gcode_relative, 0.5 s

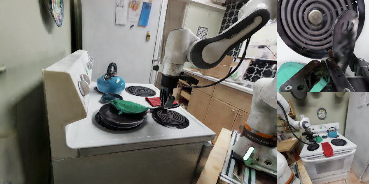R 361 284 56, 0 0 -100, -74 68 0, 29. Camera 104 813 320, 59 -74 -32, -75 -65 13

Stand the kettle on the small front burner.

G91 G1 X-13.2 Y31.8 Z-0.2 A0.2 B0.0 C-9.0 S0.0
